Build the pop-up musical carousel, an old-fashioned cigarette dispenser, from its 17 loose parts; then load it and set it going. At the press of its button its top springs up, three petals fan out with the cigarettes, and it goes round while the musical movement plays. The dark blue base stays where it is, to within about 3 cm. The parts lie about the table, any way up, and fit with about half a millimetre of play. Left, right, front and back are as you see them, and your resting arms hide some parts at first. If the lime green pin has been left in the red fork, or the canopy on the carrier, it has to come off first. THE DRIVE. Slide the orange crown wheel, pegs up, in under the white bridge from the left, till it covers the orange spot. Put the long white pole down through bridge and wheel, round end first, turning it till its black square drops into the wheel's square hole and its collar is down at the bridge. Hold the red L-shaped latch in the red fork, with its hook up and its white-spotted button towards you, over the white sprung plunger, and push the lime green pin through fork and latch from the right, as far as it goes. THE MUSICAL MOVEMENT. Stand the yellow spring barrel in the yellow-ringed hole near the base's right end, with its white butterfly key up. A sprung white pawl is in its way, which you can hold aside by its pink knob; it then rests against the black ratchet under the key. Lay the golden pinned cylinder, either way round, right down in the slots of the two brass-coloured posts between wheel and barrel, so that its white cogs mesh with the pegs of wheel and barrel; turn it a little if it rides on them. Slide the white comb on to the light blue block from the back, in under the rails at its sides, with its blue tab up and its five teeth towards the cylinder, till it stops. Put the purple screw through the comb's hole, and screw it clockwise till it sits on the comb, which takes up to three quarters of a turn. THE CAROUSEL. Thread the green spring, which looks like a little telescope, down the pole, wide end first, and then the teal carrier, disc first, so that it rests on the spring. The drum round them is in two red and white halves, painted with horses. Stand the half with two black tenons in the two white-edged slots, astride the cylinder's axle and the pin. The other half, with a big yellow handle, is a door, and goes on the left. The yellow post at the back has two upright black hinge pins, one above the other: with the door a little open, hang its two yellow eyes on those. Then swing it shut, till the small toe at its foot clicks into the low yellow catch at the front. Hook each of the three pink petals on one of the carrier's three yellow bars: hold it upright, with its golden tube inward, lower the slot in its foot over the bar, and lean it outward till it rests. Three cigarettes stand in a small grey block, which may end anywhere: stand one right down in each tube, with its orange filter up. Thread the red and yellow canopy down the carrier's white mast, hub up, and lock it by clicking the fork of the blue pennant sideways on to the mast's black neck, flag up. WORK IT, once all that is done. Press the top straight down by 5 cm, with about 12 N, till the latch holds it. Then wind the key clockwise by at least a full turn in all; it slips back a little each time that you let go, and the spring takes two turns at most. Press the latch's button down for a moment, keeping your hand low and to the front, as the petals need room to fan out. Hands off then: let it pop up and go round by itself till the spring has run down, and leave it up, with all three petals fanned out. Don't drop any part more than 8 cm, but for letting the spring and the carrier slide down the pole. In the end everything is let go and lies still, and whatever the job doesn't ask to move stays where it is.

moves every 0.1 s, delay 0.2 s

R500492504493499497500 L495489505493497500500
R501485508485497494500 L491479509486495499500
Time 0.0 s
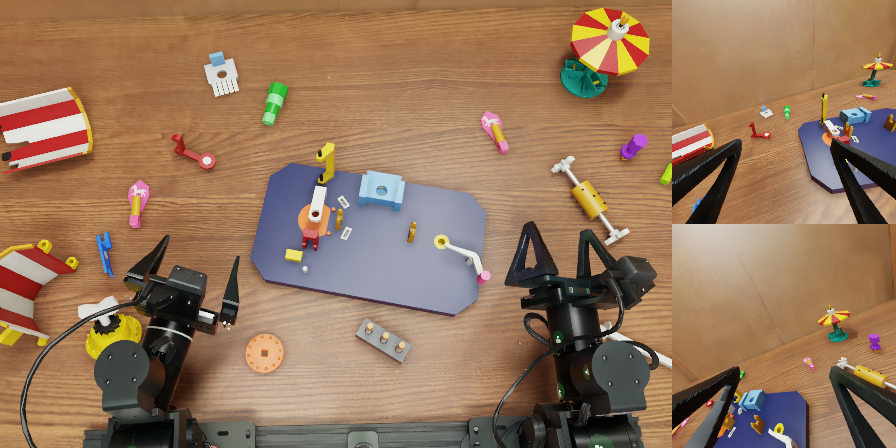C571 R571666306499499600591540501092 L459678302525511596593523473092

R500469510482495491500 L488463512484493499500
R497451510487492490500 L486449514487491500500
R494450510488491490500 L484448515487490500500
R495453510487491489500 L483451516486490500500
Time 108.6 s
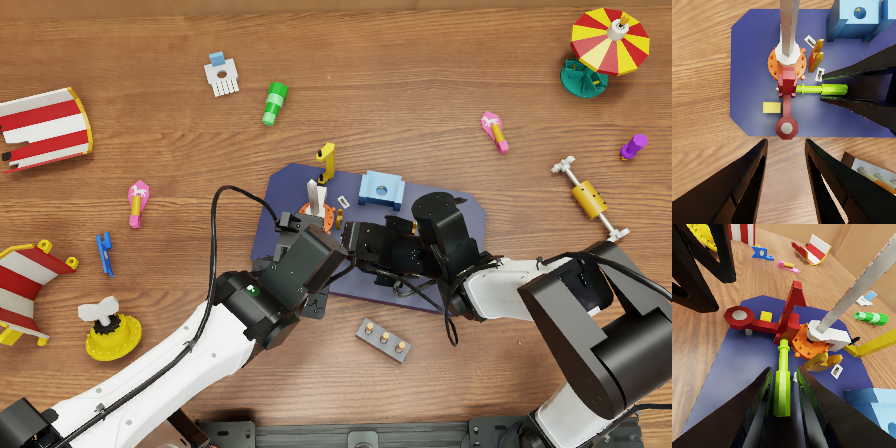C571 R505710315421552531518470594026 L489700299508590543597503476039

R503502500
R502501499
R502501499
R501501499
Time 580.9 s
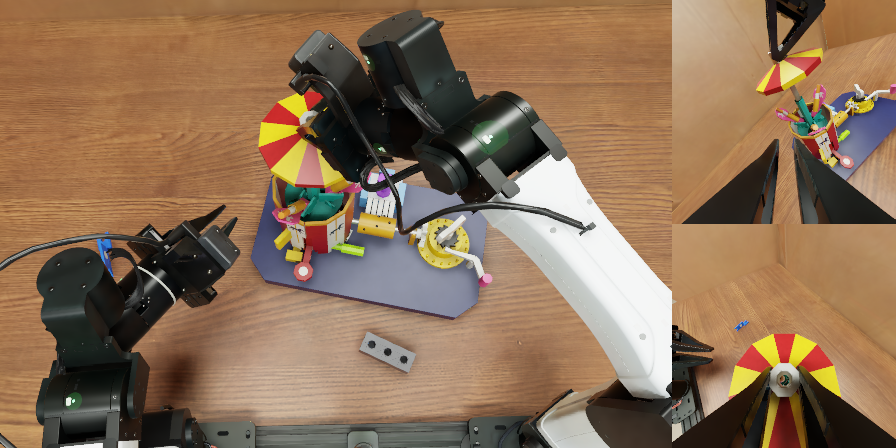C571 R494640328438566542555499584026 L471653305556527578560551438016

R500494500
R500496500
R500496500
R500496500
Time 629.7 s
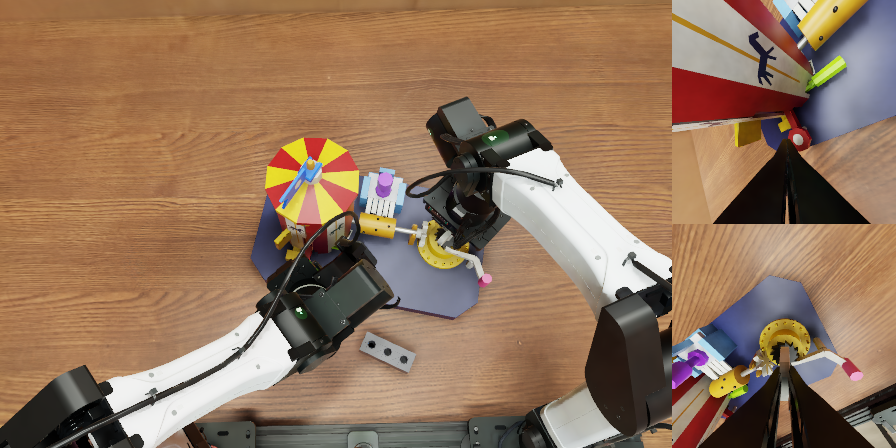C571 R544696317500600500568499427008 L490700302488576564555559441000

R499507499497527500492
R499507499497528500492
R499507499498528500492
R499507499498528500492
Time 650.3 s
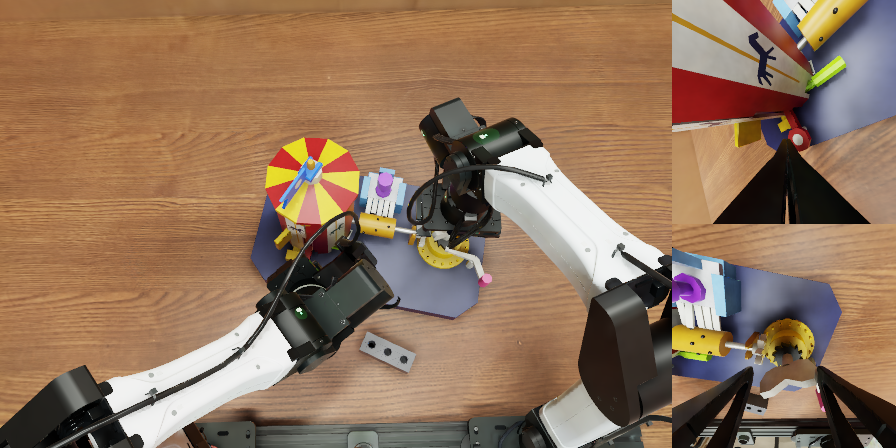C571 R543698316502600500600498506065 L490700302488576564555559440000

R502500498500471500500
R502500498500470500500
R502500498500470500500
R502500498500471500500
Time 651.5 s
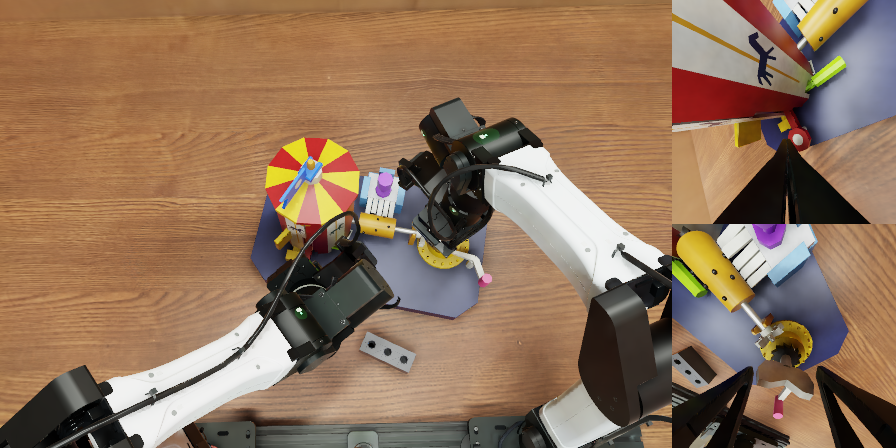C571 R544698316502600501566498575065 L490700302488576564555559440000

R501500497500471501500
R501500497500471501500
R501499498500471501500
R501499498500471501500
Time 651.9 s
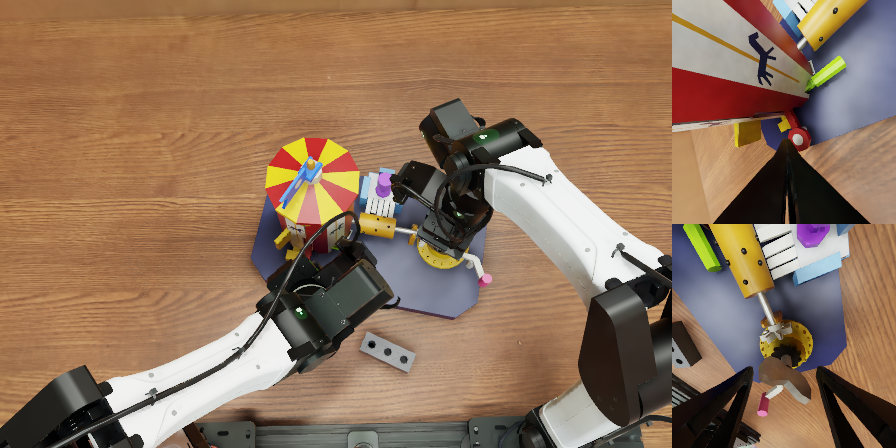C571 R544698315502600501544498590065 L490700302488576564555559440000

R501499498500471501500
R501499499500471501500
R501499499500478501500
R501499499500486501500
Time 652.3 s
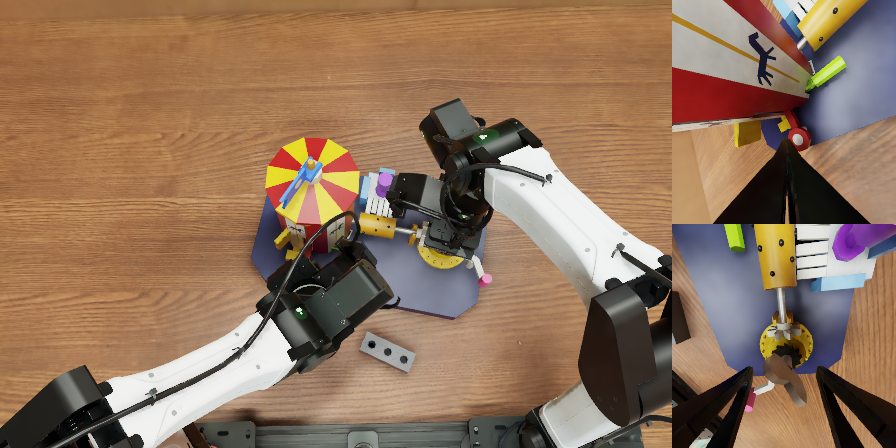C571 R544698315501600501520498598065 L490700302488576564555559440000

R501499500501492501460
R501499500501495501460
R501499499500497501460
R501499499500497502474
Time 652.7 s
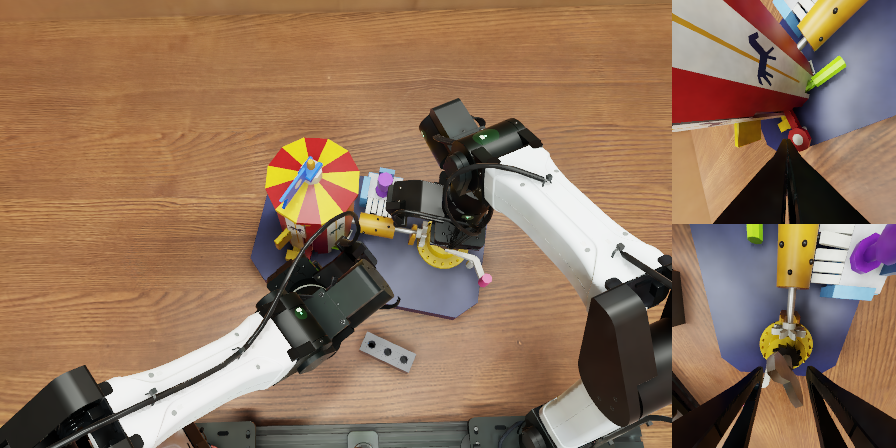C571 R544698315501600502510498599026 L490700302488576564555559440000

R500499499500499502485
R500499498500500502492
R500499498500500502492
R500499498500500501492
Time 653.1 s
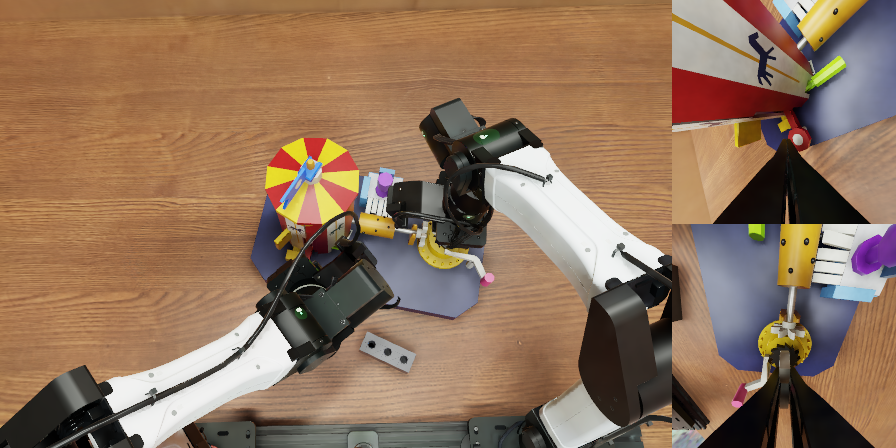C571 R545698316501600502507498600008 L490700302488576564555559440000

R500500499
R499501500
R499501500500508501492
R499501499500515501492
R500501499500522501492
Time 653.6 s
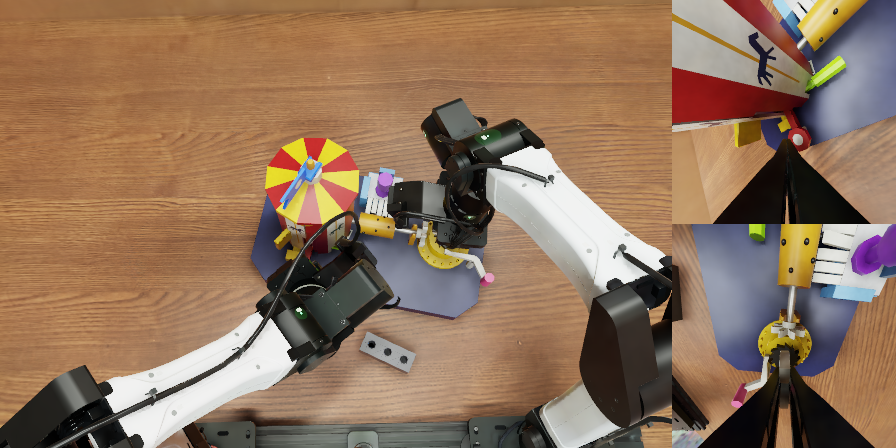C571 R545698315501600502508498600008 L490700302488576564555559440000

R500501499500526501492
R499501499500528501492
R499501499499529501492
R499501500499529501492
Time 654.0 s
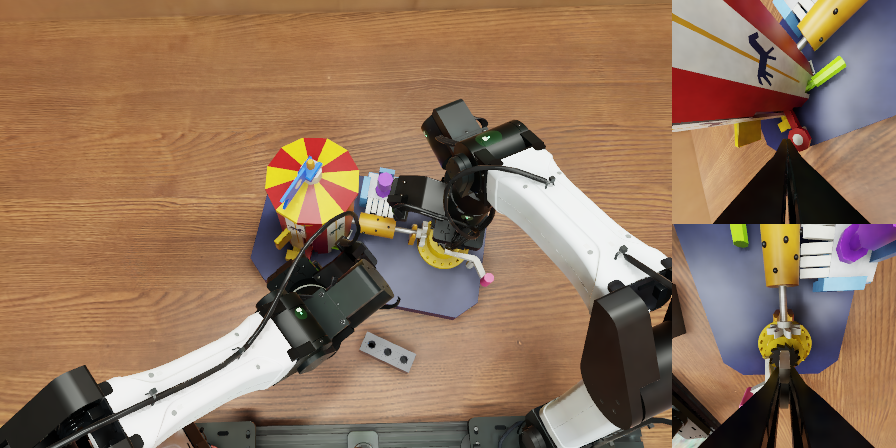C571 R545698315501600503527497596008 L490700302488576564555559440000

R499501500499529501492
R499501500500530501492
R499501500500530501492
R499501499499530501492
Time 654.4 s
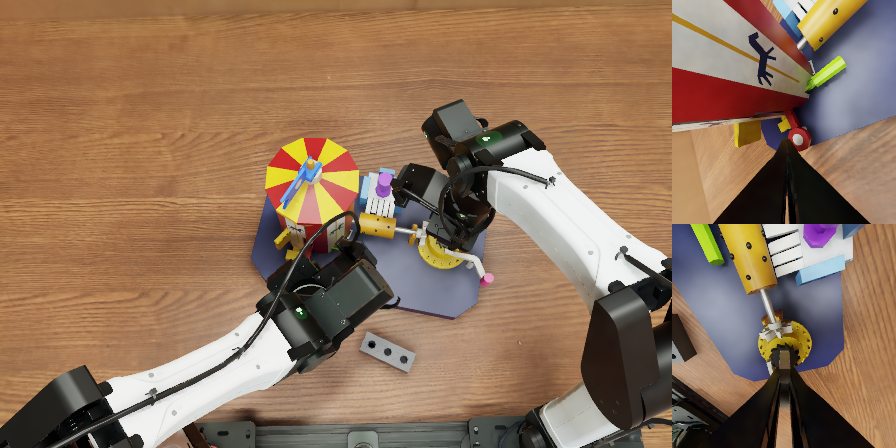C571 R544698315502600502550497586008 L490700302488576564555559440000

R499501499499530501492
R499501500499522501492
R499501500499515501492
R499501500500509501492
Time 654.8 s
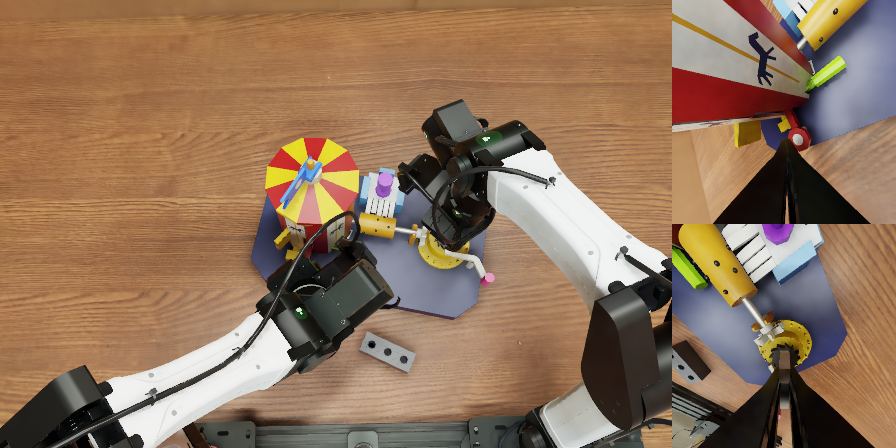C571 R544698315502600502570497571008 L490700302488576564555559440000

R499501500500506500492
R499501499499504500492
R499501499499503500492
hold
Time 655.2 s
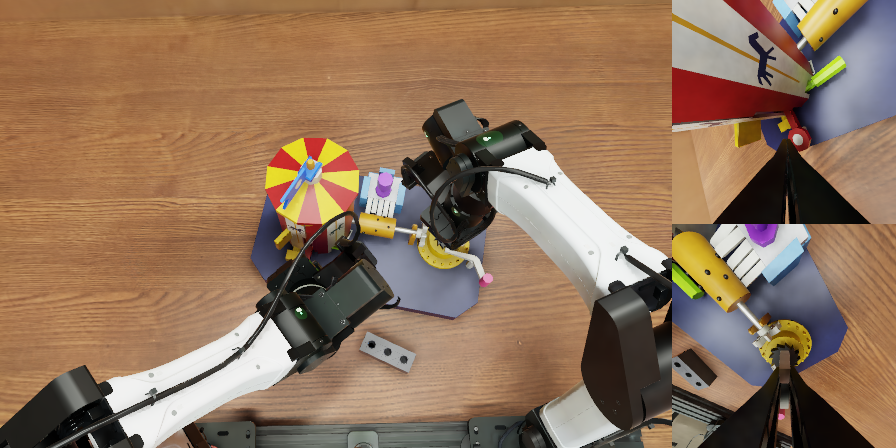C571 R544698316502600502574497567008 L490700302488576564555559440000

hold
hold
hold
hold
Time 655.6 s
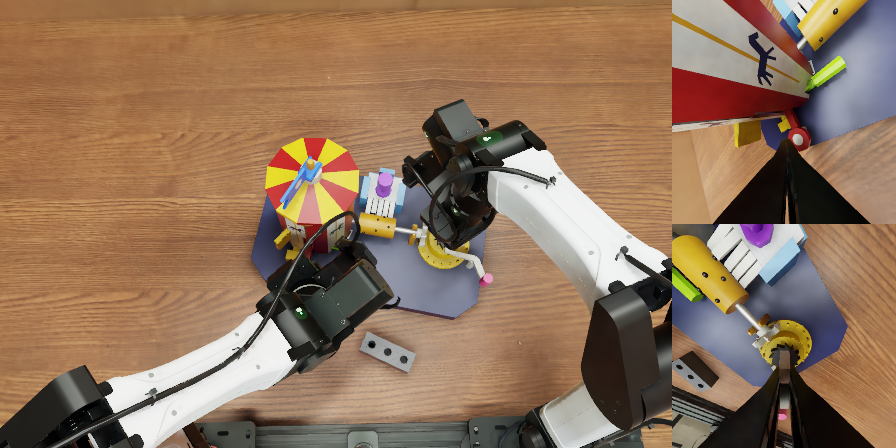C571 R544698316502600502576497565008 L490700302488576564555559440000

hold
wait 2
R499501501500500500532
R499501501500500500532
R500501500500500500521
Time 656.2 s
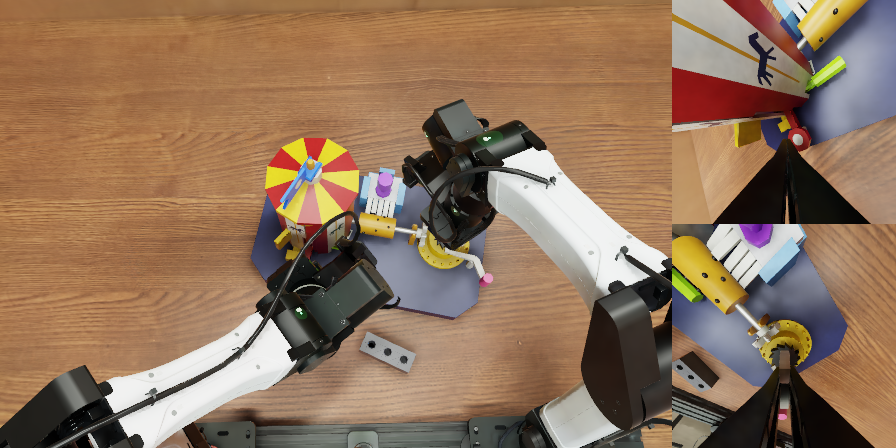C571 R544698315502600502576497565018 L490700302488576564555559440000

R500500501
hold
hold
R501491500 L501500500
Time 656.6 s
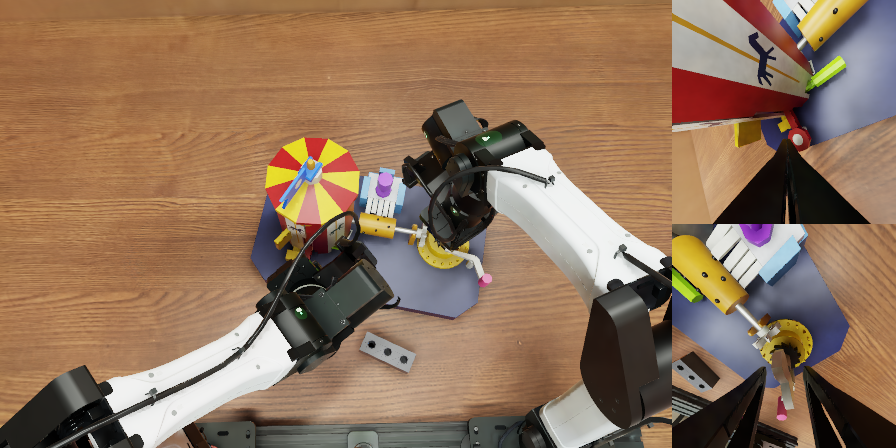C571 R544698315502600501576498565039 L490700302488576564555559440000

R501483499 L502500499499501499500
R500469502
R497456509504499502500
R494451509511499507500 L502505500
R493453505516498511500 L502511500
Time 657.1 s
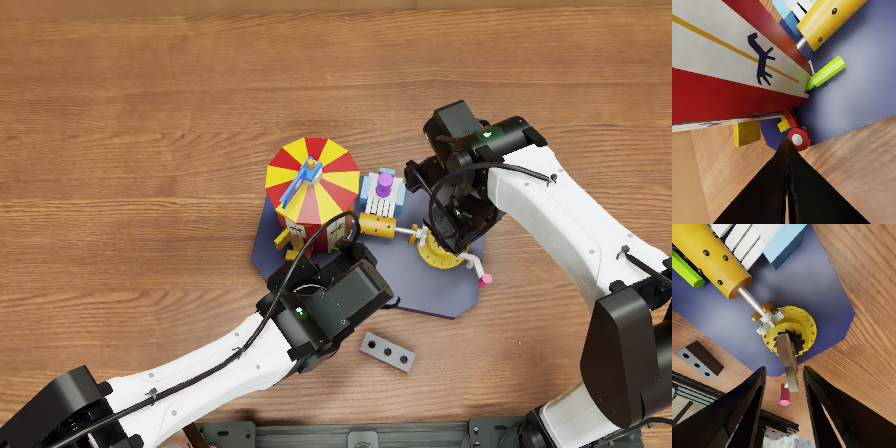C571 R545693312504600495576500565039 L490700302488576564555559440000

R494457496519497515500 L500516499
R496463490519496517500 L496521496498501503500
R497472484517495517500 L495525492495501504500
R496477483516495517500 L495528490493502504500
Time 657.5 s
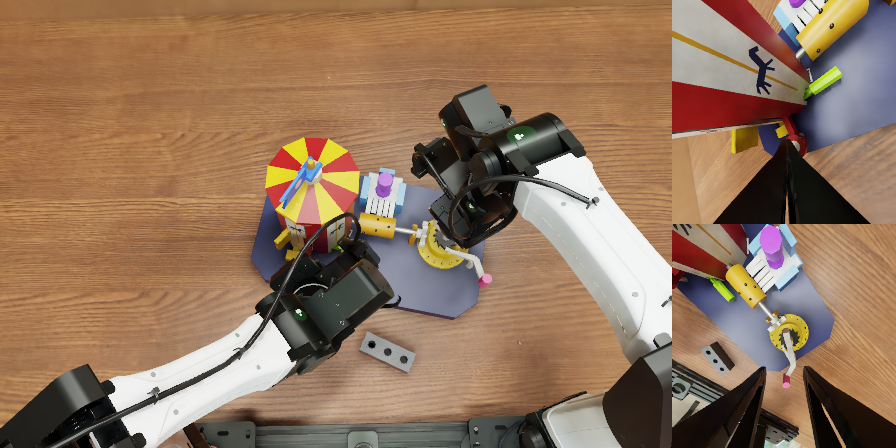C571 R544681312491599512576498565039 L492701302491575566557558441000

R496478482516494517500 L495529488492502503500
R496478482516494517500 L494530487491502503500
R495478482517494517500 L494528487492502503500
R494479482517493517500 L494526488492502504500
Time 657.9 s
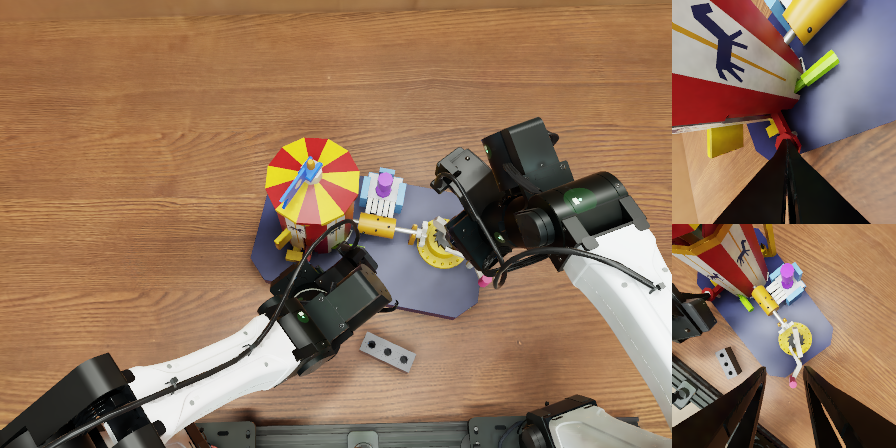C571 R543675307474592529575500566039 L491706301491576564556557440000

R494479481517493517500 L495519490494502503500
R494479481517493517500 L496517492494501503500
R494480481517493517500 L495517492494501503500
R494480481517493517500 L495517492494501503500
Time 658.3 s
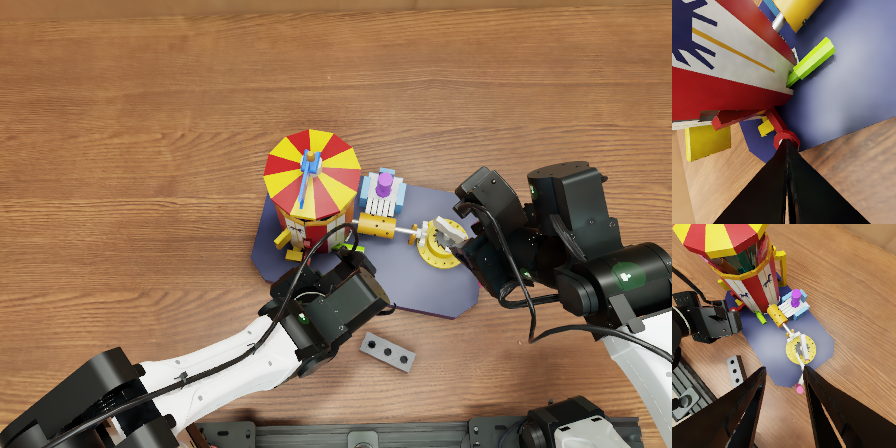C571 R543670302458579544573500569039 L491708301491578562555556438000

R493481480516493516500 L497502497498500502500
R493481480516493516500 L498489503502499502500
R494486485512494511500 L499488504
R494486485512494512500 L501481505503499500500
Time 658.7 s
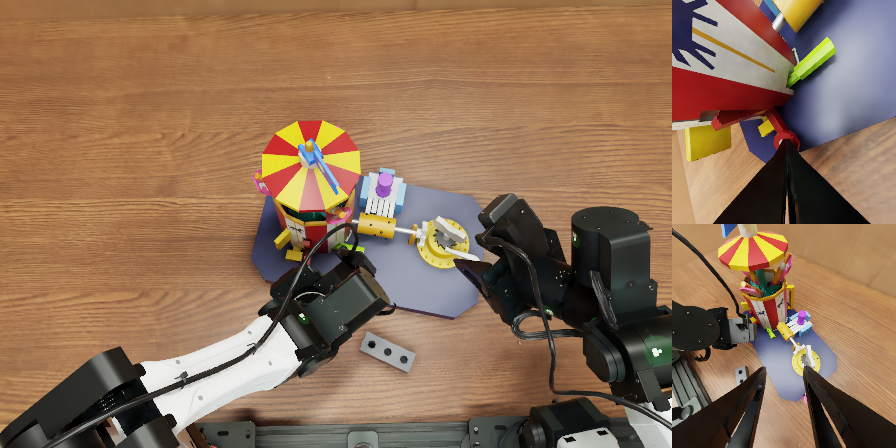C571 R542665297444561556570500571039 L490708300490578562555556438000

R494484484514494514500 L503477506503500500500
R495484481515494515500 L498475496503500499500
R494481478516494517500 L493477487503500499500
R494486484510495512500 L495483489503499499500
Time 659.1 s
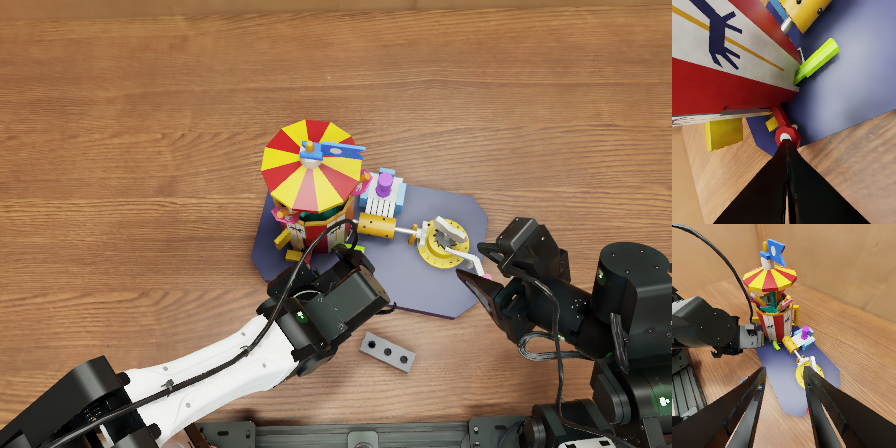C571 R542661293435544562568497573039 L489704300489578562554557438000

R494494489503496507500 L493488488503499499535
R496496495501497504500 L489492486502498501535
R498497497501498502500 L488491485502498501520
R499497497 L490495490
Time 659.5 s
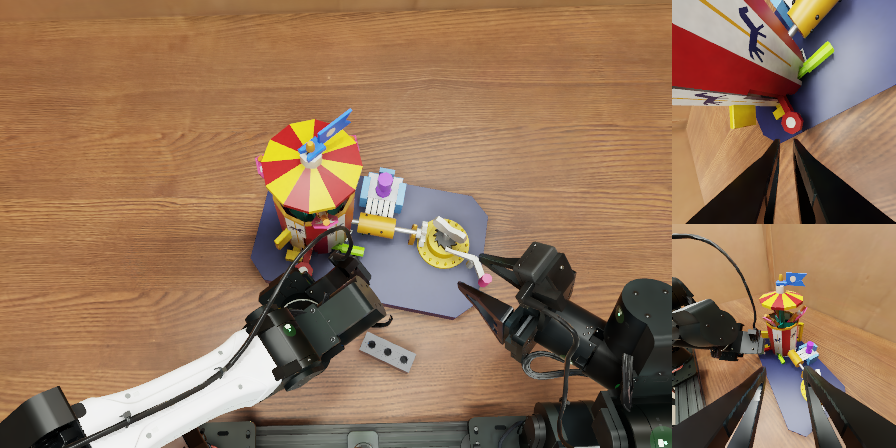C571 R540658289429533563566497575039 L488698295491577563554557438034

R499498498 L491497492502498501535
R500498499 L490498491501498502535
L490498491501499502517
L491498492
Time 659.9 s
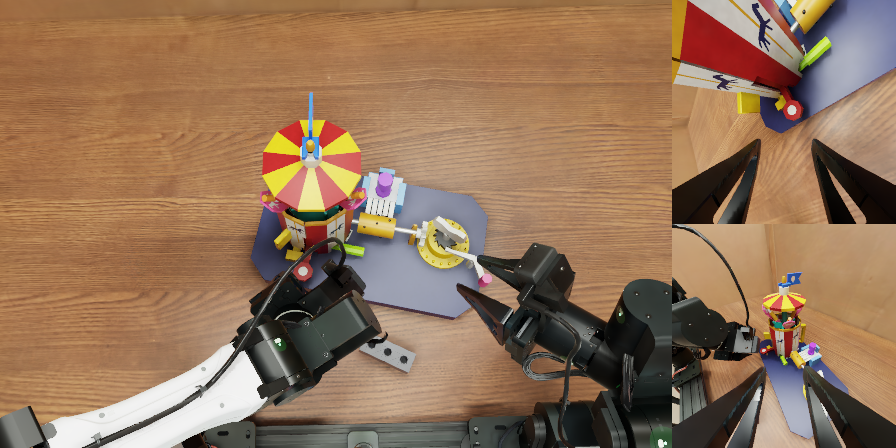C571 R540657289428532562565498576039 L486696292491577563555557439068

L491498492
L491498492
L491498493
L492499495
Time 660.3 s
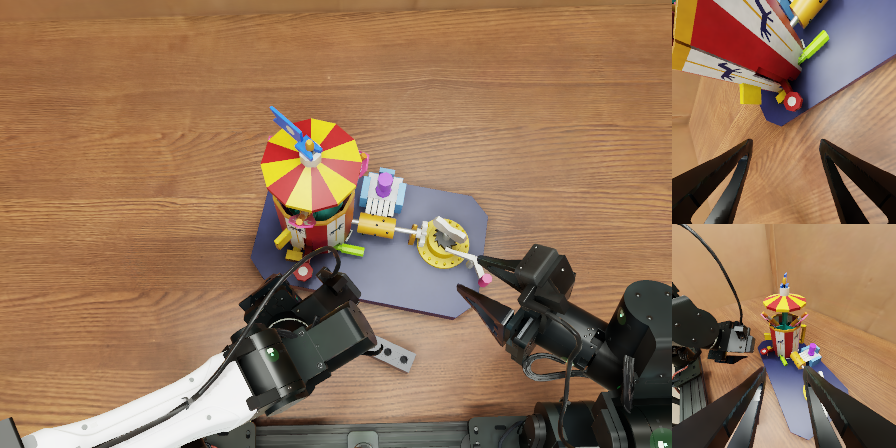C571 R540657289428531562565498576039 L484695289491577563555557438069

L494501498
L494502499
L494503499501499502500
L494503499501499502500
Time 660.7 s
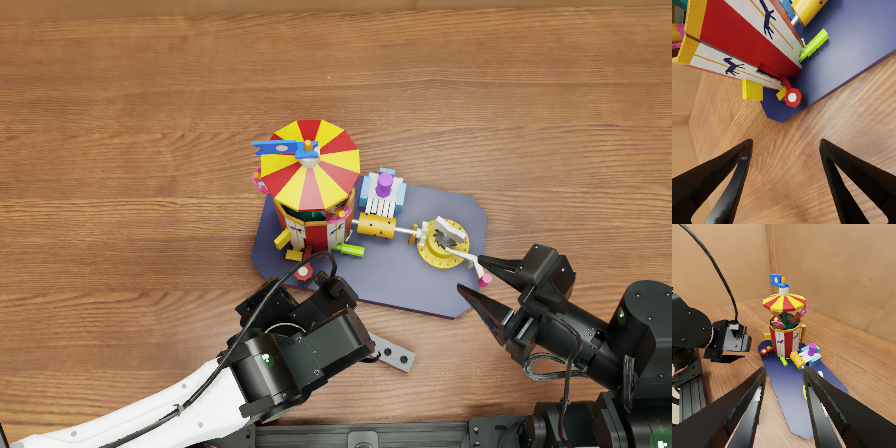C571 R540657289428531562565498576039 L484694288491577563555556439069

L495502499501499502500
L496501500
L498501500
L498501499
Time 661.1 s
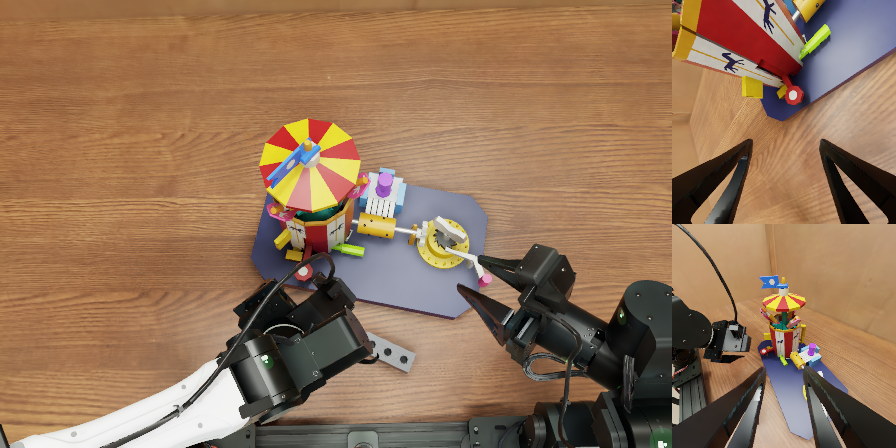C571 R540657289428531562565498576039 L483694288490577564555557439069

hold
hold
hold
hold
